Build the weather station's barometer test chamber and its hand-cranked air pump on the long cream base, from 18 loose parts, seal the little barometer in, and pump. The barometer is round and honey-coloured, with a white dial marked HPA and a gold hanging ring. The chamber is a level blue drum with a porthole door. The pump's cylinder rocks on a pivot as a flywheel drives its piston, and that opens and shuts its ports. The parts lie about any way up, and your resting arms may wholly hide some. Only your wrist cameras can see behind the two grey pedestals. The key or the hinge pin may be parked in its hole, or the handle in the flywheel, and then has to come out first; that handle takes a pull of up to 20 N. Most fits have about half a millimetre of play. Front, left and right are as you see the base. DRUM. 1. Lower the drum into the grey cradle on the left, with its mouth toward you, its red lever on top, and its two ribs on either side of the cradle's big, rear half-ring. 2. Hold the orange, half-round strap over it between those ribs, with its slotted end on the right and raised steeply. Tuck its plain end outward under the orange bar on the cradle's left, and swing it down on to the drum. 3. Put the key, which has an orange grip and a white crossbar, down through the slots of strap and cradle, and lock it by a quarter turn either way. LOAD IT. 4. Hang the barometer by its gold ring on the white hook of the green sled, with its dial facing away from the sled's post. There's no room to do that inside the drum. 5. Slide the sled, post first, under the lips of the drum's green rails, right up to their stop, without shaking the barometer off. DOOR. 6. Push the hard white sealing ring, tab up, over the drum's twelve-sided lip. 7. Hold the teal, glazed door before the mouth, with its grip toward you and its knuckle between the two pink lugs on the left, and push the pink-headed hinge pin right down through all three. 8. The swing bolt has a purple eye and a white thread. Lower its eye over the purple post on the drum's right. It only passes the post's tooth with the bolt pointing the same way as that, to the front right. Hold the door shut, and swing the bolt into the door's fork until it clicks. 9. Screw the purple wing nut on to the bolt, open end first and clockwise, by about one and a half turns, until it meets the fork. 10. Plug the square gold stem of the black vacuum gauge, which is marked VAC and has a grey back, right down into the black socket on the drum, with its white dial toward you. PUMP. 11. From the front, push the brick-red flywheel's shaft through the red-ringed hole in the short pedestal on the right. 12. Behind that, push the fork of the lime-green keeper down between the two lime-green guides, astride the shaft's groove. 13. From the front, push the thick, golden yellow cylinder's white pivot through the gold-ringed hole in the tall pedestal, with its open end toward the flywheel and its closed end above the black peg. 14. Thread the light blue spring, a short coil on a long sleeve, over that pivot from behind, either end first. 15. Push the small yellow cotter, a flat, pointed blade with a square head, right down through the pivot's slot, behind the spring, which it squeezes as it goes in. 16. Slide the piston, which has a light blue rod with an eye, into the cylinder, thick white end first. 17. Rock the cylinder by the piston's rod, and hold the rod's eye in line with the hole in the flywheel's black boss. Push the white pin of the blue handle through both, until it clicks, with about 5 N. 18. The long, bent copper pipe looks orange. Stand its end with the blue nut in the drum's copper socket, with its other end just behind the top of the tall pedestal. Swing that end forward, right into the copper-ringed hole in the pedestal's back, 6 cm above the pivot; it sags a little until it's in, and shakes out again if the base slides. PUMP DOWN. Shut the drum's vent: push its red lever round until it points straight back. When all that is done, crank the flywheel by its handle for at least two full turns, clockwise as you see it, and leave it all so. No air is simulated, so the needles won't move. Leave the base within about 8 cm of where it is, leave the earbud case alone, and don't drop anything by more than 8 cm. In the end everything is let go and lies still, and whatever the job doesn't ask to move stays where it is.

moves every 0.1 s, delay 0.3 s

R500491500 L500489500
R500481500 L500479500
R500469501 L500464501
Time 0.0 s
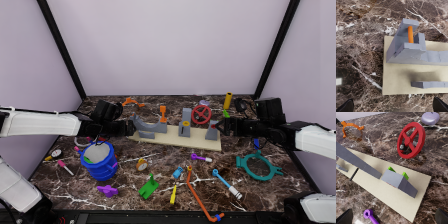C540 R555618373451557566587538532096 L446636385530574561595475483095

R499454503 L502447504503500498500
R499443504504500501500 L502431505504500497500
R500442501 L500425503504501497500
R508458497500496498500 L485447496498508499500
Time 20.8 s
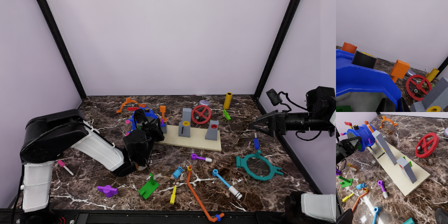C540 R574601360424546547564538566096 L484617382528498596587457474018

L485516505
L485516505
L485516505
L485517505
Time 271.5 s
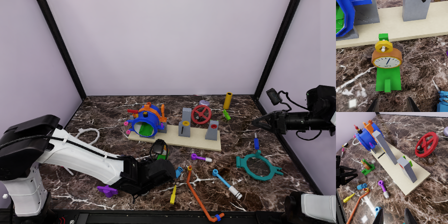C540 R574600360425547547565539565024 L487643346524558578595502469035

L491510496505499498500
L492509497504499499500
L495507499
L494508499
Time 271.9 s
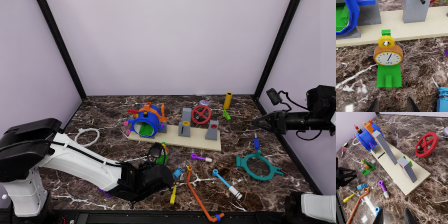C540 R574600360425547547565539565024 L486644345526553581595500469035

L493510499
L493510499
L494510499
L496508499
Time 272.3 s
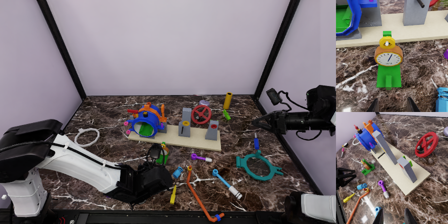C540 R574600360425547547565539565024 L486644345526551582595499470035

L498506499
L498506499
L499505500
L499504500
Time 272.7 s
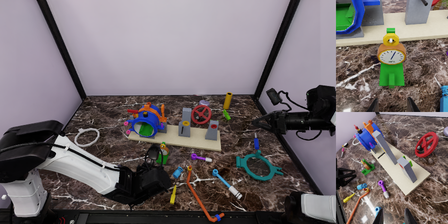C540 R574600360425547547565539565024 L485644345526550582596499470035

L499502500
hold
hold
hold
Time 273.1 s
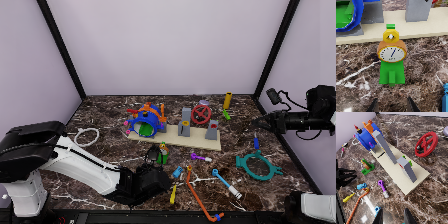C540 R574600360425547547565539565024 L485646345526551582596500470035

L501501503500500499500
L503502507
L504503509
L504505510
L504504510
L504503512
L504503513
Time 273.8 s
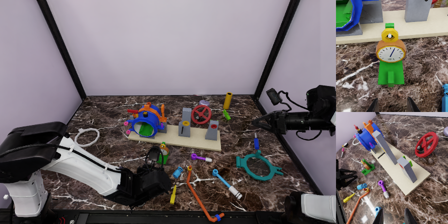C540 R574600360425547547565539565024 L485647345526550582595499470035

L505504513
L506505513
L507505512498502499500
L507505512498502499500
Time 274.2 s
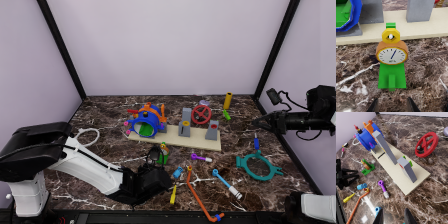C540 R574600360425547547565539565024 L485648348525550583596500471035

L507504511498502499500
L507503509498503499500
L507503510498503500500
L507503510498502500500
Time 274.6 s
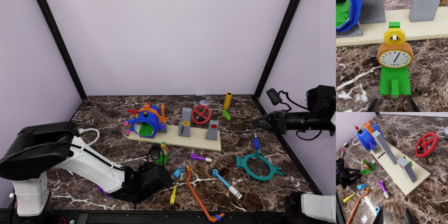C540 R574600360425547547565539565024 L485650350524550583596500472035

L506503509
L507502507
L509499506498503499500
L509497505498503498500
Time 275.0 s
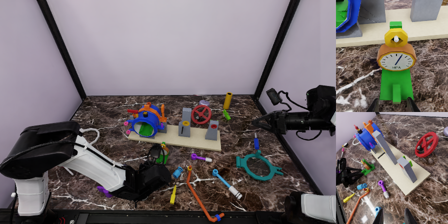C540 R574600360425547547565539565024 L485652352523550583596502472035

L509497505498502498500
L509497505498502498500
L508497505499502498500
L507496503
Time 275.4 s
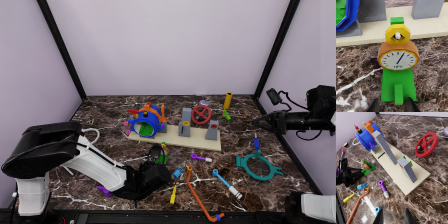C540 R574600360425547547565539565024 L485652352524551583596502471035

L505497502
L504498500
L503498500
hold
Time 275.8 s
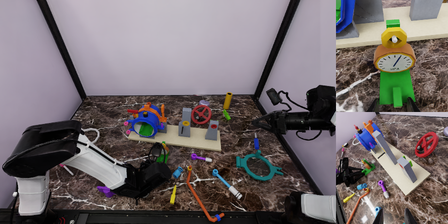C540 R574600360425547547565539565024 L486652353525551582595501470035

hold
hold
hold
L499501500500499500465
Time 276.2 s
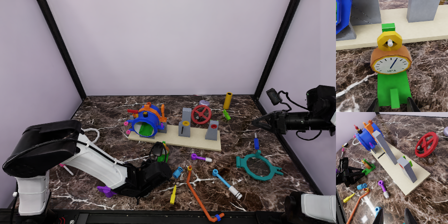C540 R574600360425547547565539565024 L487651353526551582595500469035

L499501500500499500465
L499500500500499500482
L499500500500499500493
L499500500500499500493
L499500500500499500493
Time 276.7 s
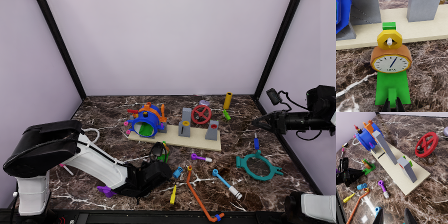C540 R574600360425547547565539565024 L487651353526551582595500469008

hold
hold
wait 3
L498500500
L498500500
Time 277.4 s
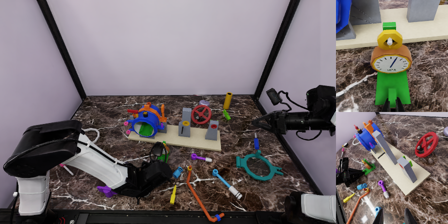C540 R574600360425547547565539565024 L487651353526551582595500470008

L498500500
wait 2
L499494500
L500488500
L501480498
L502473497500501499493
L497466493
L494461491500500496493
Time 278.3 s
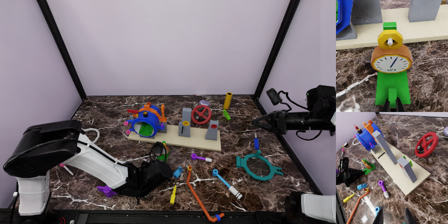C540 R574600360425547547565539565024 L487651353524552582596502471008

L486463485501499495493
L478471479501498497493
L468481482501497499493
L458488489500496501493
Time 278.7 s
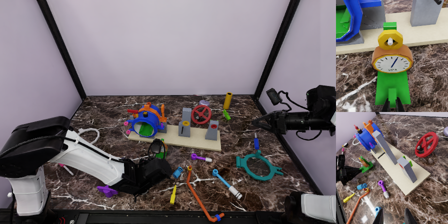C540 R574600360425547547565539565024 L485643352524552582596501471008

L457490505500495501493
L462489515501496500493
L474490516501497499493
L478493518
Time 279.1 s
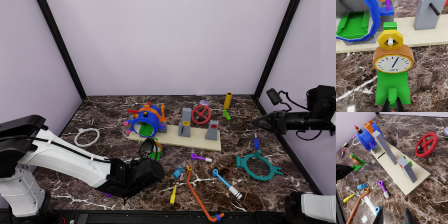C540 R574600360425547547565539565024 L477639347523553582596501472008

L486493515501500499493
L488493514
L493492512501502497493
L495493509500503497493
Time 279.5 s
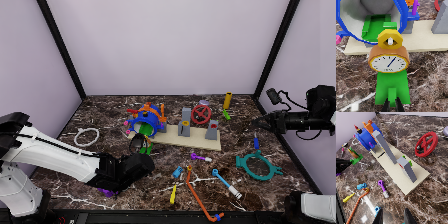C540 R574600360425547547565539565024 L468637354517552584598503479008

L497493507500504497493
L497494507500504497493
L496494507500504497493
L497494507500503497493
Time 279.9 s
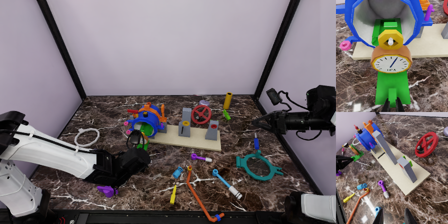C540 R574600360425547547565539565024 L466637357516552584598503480008

L497494507501503497493
L499494505501503496493
L500494502501504496493
L502494501500504496493
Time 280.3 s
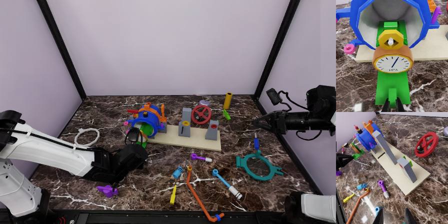C540 R574600360425547547565539565024 L464636359515552584598503480008

L503494500500504496493
L503494500500503496493
L502494500500503497493
L502495500501503497493
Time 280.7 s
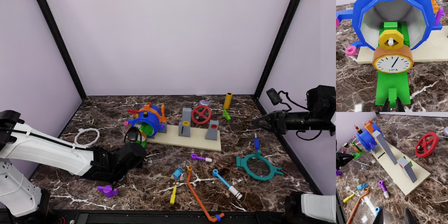C540 R574600360425547547565539565024 L463636359516552584598503480008

L501497500
hold
hold
hold
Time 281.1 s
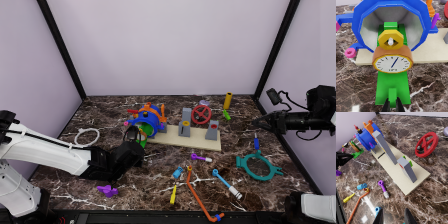C540 R574600360425547547565539565024 L464635359519551584597500478008

hold
hold
hold
L501501503
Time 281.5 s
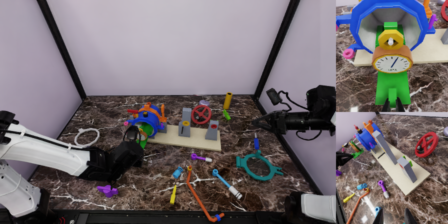C540 R574600360425547547565539565024 L464635359520551584597500477008

L503501505499499499493
L503501507
L504501508
L506501509
L507501510
L508502510
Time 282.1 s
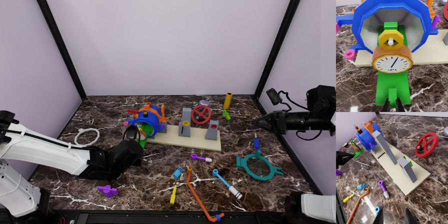C540 R574600360425547547565539565024 L463635361519551584598499478008

L509501510
L510499511500500500493
L510498511
L511498510
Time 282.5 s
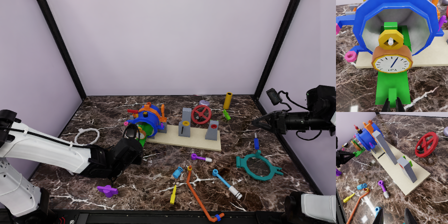C540 R574600360425547547565539565024 L463636363519552583598500478008

L510499508
L510501507
L509501507501500500493
L509501506
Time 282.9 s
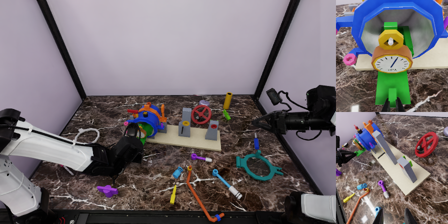C540 R574600360425547547565539565024 L463636365518552583598500479008

L508501505
L507500504
L506500503
L506501503
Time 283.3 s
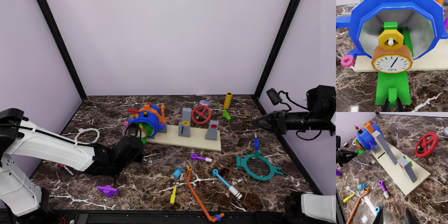C540 R574600360425547547565539565024 L463637365518552584598500479008

L506500503
L505501503
L503501502
hold
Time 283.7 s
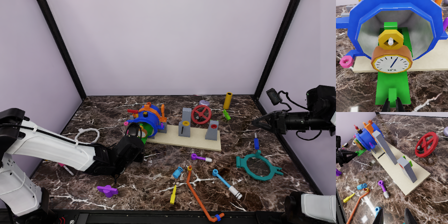C540 R574600360425547547565539565024 L464637366518551584598500479008

hold
hold
hold
L501500501
